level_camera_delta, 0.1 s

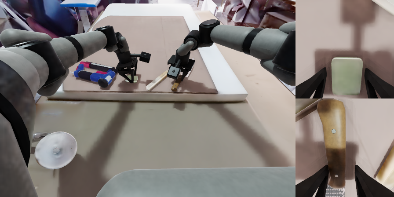R 143 420 544, 2 100 4, -88 -1 47, 37. L -71 423 554, 25 97 -4, -15 0 -99, 53. Base. Camera 492, 0 72 70, 100 0 0

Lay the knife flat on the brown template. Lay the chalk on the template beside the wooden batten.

R501501499500500500501 L500501500500500500501 B500500500
